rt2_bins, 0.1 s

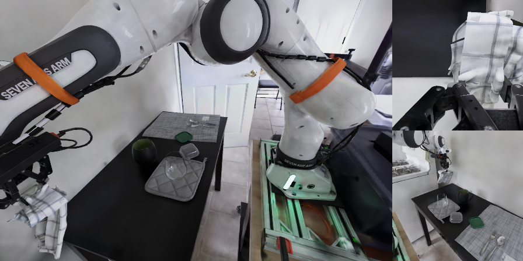R 668 389 188, 9 -8 -99, 4 100 -8, 44. Camera 182 502 533, 28 -79 -54, -95 -31 -4

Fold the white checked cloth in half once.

0 128 128 128 128 128 128 240
